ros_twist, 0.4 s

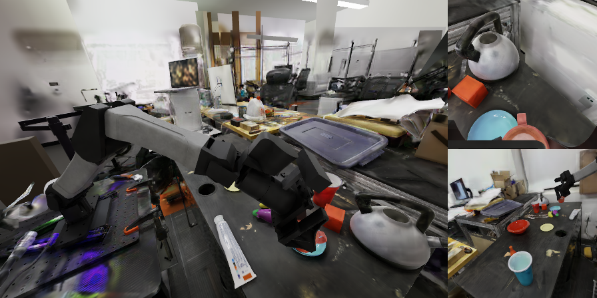R 503 -416 95, 62 -52 -59, -64 -77 0, 57. Camera 267 -546 419, 39 82 -42, 88 -47 -9

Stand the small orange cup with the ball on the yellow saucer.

twist: {linear: {x: 0.053, y: 0.241, z: 0.006}, angular: {x: 0.04, y: 0.06, z: 0.38}}
gripper: {position: 0.052}
